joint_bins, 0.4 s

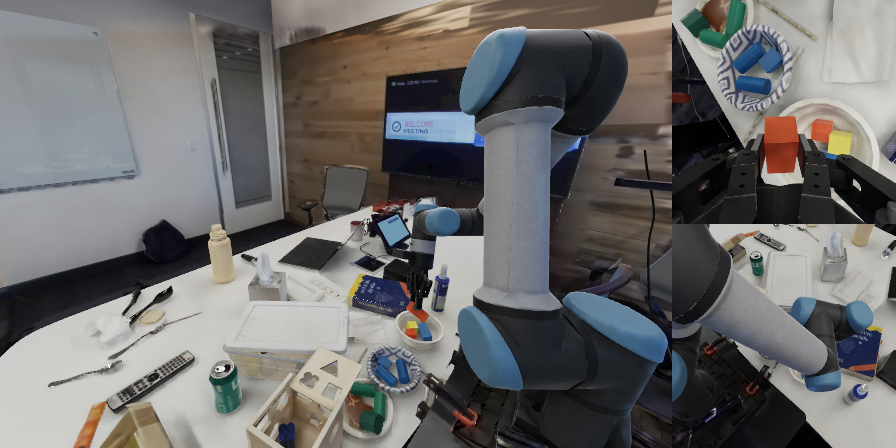R joints -228 -70 126 -124 -83 -97, 366 -164 165, -16 36 -92, 71 -61 -36, 28. Camera 100 526 684, 61 -71 -36, -75 -66 1

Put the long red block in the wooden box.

174 127 120 130 120 146 1
